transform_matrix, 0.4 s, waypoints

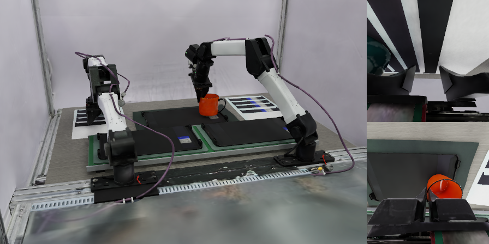R 481 -69 88, 46 2 -89, 3 -100 -1, 5. L 512 405 25, 2 1 -100, -100 0 -2, 68. Camera -914 343 565, 90 -22 -38, -24 -97 0
right matrix: 0.887 0.032 0.461 0.481 0.025 -0.999 0.020 -0.069 0.461 -0.006 -0.887 0.088; gripper: 0.005
left matrix: 0.001 -1.000 0.018 0.512 -1.000 -0.001 0.008 0.405 -0.008 -0.018 -1.000 0.025; gripper: 0.068

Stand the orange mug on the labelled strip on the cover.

right matrix: 0.858 0.003 0.513 0.486 0.003 -1.000 0.001 -0.076 0.513 0.001 -0.858 0.102; gripper: 0.000
left matrix: 0.008 -1.000 0.017 0.512 -1.000 -0.008 0.011 0.405 -0.011 -0.017 -1.000 0.025
